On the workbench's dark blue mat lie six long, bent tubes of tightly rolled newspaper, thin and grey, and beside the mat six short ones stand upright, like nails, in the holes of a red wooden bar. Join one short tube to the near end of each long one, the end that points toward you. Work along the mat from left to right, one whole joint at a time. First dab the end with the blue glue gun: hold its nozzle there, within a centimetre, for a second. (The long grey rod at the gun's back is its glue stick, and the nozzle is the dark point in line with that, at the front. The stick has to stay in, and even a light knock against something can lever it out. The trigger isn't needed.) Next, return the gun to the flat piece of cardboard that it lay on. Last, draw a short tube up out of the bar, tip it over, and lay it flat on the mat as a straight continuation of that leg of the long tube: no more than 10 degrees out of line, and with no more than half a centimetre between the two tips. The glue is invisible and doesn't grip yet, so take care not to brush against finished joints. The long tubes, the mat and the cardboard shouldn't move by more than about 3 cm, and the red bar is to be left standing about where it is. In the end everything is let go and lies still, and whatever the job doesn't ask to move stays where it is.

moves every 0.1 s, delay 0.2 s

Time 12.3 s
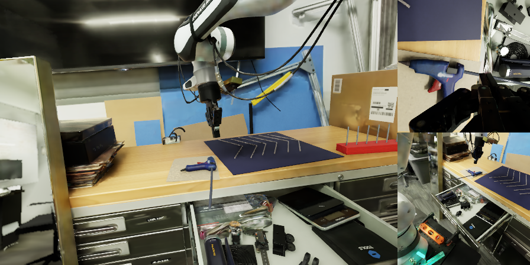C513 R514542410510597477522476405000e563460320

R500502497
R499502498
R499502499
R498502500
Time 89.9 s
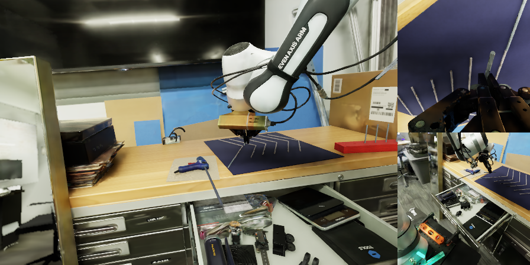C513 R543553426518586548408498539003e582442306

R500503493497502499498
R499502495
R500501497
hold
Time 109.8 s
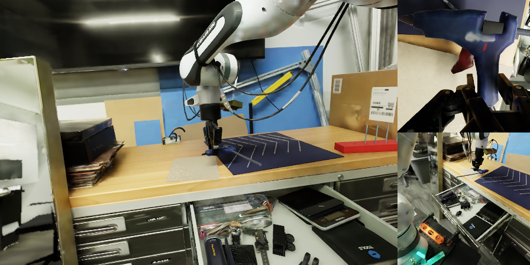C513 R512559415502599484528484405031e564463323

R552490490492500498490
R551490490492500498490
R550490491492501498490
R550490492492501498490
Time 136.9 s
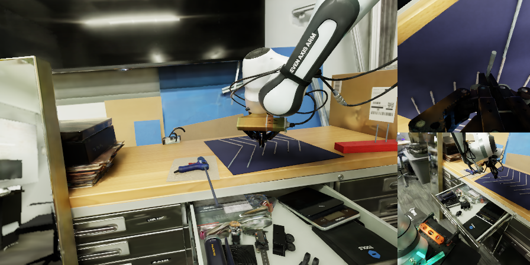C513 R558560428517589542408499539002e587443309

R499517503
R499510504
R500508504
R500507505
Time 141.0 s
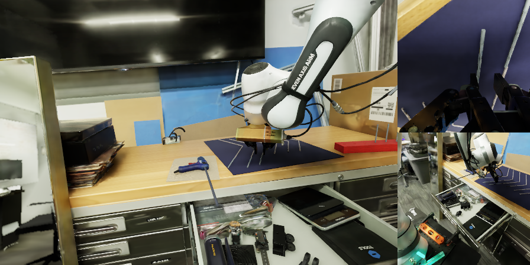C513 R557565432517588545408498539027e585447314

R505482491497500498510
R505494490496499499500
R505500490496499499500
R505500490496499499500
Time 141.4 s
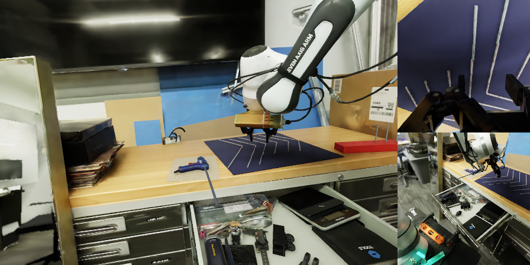C513 R557555432518587546408498540051e586444309

R504499491496500499500
R503498492497500499500
R502497494
R501497496
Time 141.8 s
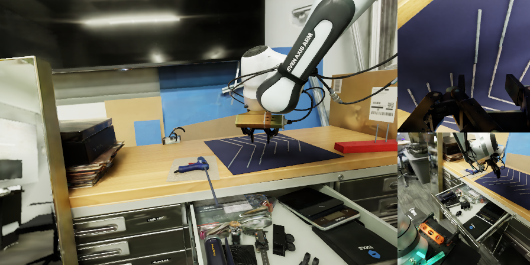C513 R557555431518588544408499540051e586443309

R501498498
hold
hold
hold
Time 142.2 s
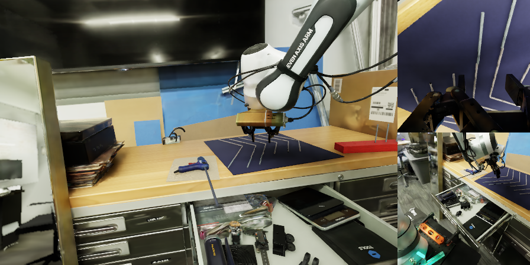C513 R558554430519588543408500539051e586443308

hold
Re500501501
R499501502499498500500e500501502
R497501503499496499500e499502503
R495501504498494498500e498503504
R492500505497493496500e496504505
R489500507496491495500e495505507
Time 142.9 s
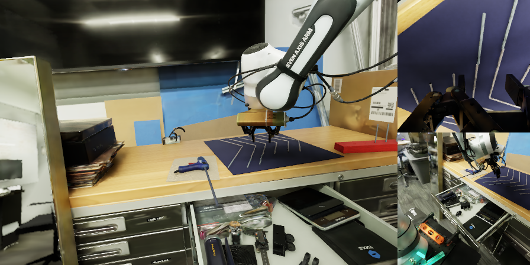C513 R558555429518589542407501537051e586442307

R485500509495488494500e493507509
R482501512495486494500e491509512
R480503514494484493500e490511514
R479505515493483493500e488513516
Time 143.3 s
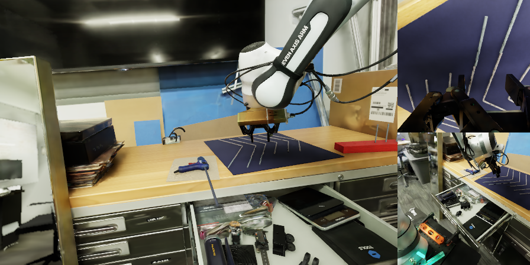C513 R556554429518590540404507528051e586443308

R478505516493481492500e487514518
R476506516492480492500e486515518
R474506516492478492500e485516518
R472506515491476492500e483517518
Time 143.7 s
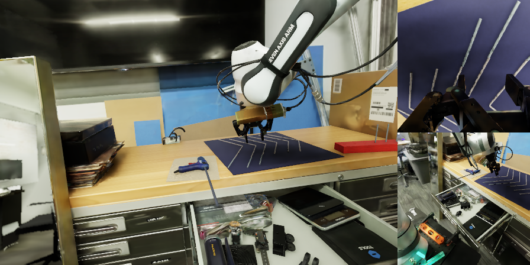C513 R550554430518591537402515509051e583444309

R471507514491475491500e482517518
R469507513490474491500e481518518
R467507512490473492500e480519518
R465507511490471493500e479520518
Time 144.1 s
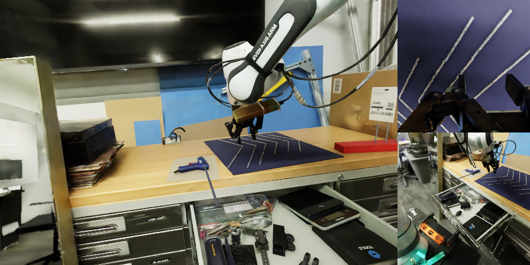C513 R543554430516594532404522483051e580446312

R463507510490470493500e478520517
R462508509490470493500e478521516
R461508507491469494500e477521516
R460508506491469495500e476522515
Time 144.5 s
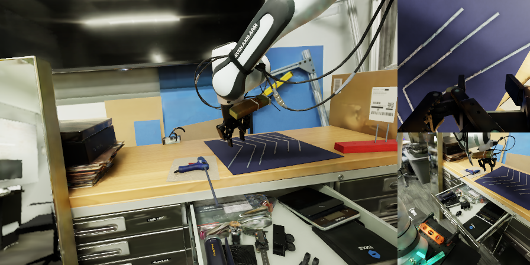C513 R533555429514596525416524452051e575449314

R460508504491468495500e476522514
R459507503491468496500e475522513
R458507502492468496500e475523512
R458507501492469497500e475523511
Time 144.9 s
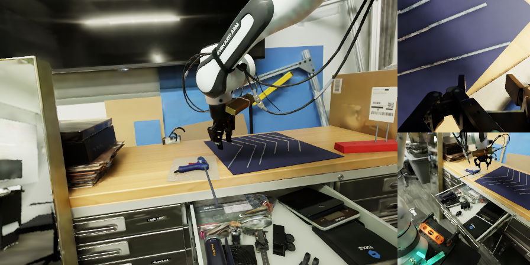C513 R521556426510598518437520425051e570453316

R459507500493470498500e475523510
R460507499493470498500e476522510
R462507499494471499500e477522509
R463507498495472499500e477522508
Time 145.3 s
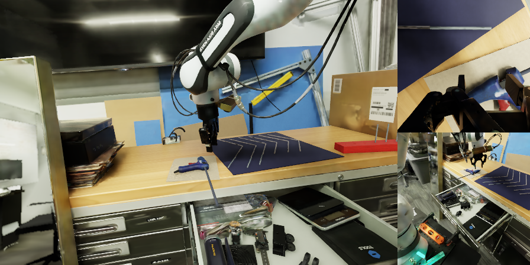C513 R509557422506599511465512407051e565456317

R464507498496474500500e478521507
R466506498496475500500e479521506
R469506498497477500500e480520506
R472505500497479500500e481519505
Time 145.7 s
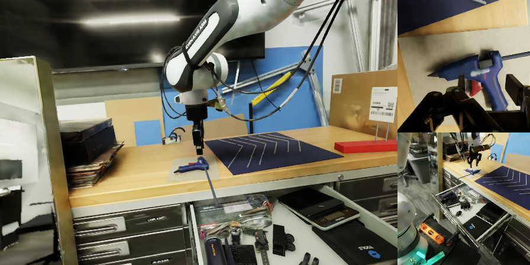C513 R498557417503600505494505400051e561459318

R475506501498482500500e482519505
R478506502499485500500e483518505
R481506503499487500500e485516504
R485506504500490499500e487515504
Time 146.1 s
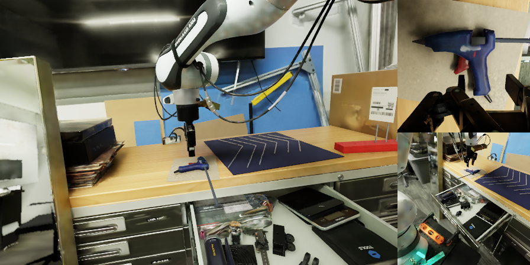C513 R490557414500600500516500401051e557461318

R490505507501494499500e489513504
R493505509501497499500e491512504
R496505510
R497506510
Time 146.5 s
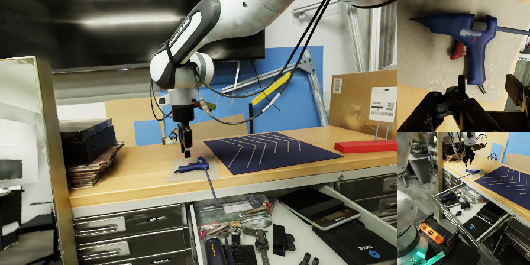C513 R486557412499600498526499404051e555463318

R498506510
R497506510
R497505508
R497504506
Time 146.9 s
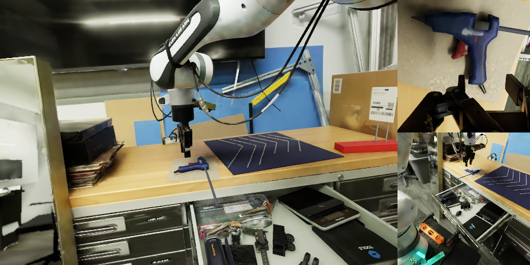C513 R486558413499600498527499404051e555464319

R498502503
hold
hold
R502498499
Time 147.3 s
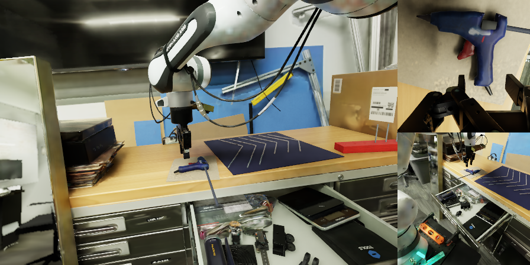C513 R485559414500600499528499404051e553466319

R502499499
R501499498
R501499498
R501499498
R501499498
R501499498
R501499498
R501509496500502500500
R501518494500503500500
R501528494500503500500
R500534496501503500500
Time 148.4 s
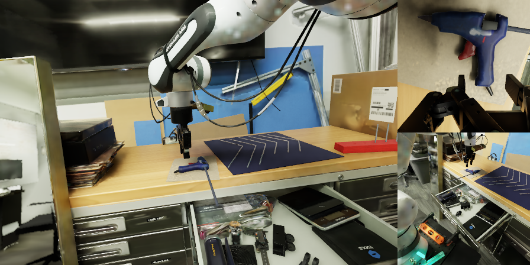C513 R485560414500600499527499404051e553466319

R498532499502502501500
R497527501502502501500
R496521502
R496517502
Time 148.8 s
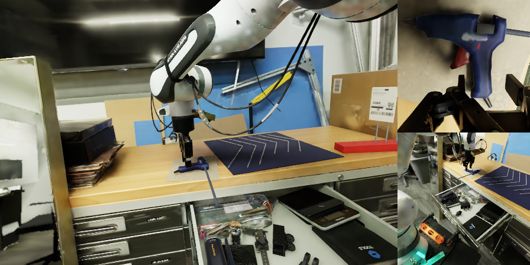C513 R486567412501600498525498403051e553467320

R496512503
R496509503
R496506503
R496505503
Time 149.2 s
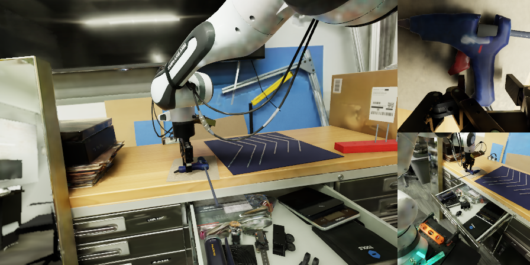C513 R486571412501600498524497403051e552469321

R496505503503501501460
R497505502502500501460
R498504501501500500460
R500502501501500500462
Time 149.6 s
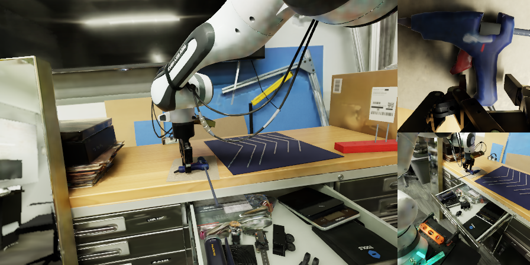C513 R485572413500600499524499403043e552469321

R500501500500500500469
R500501500500500500469
R500501500500500500469
hold
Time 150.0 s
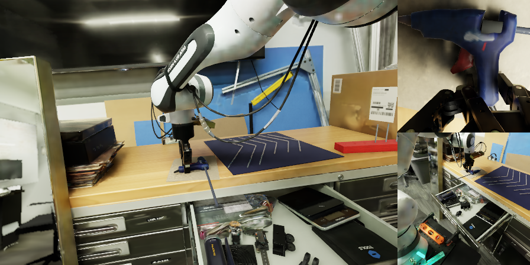C513 R485572413500600500524500403031e552468320

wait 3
R501491500
R501482500
R501469500
R501456500
R501459499
R502466498
R503477497
R503485497
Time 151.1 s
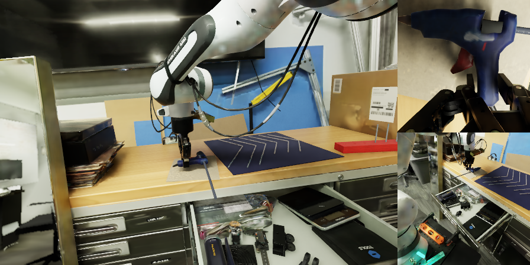C513 R484566413499600501524501403031e553467319

R503488497
R503488497
R502488499
R501489500
